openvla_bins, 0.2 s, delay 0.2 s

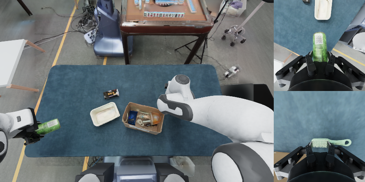R 213 97 876, -2 47 88, 99 14 -5, 52. L -476 190 593, -3 36 93, 47 83 -30, 55. Camera 890, 1 -40 -92

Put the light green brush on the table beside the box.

128 130 132 128 128 128 35 128 128 128 128 128 128 45
